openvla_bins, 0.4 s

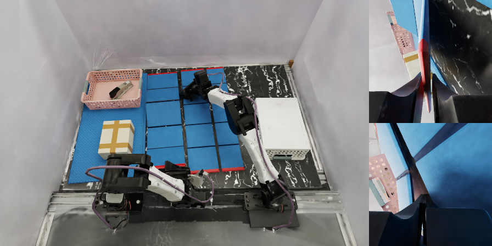R -28 -157 1210, -60 -14 79, 46 75 48, 0. L -65 176 953, -6 -59 81, 6 80 59, 8. Camera 960, -5 -52 -85

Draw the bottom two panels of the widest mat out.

141 133 123 121 131 127 0 128 128 127 128 128 128 0
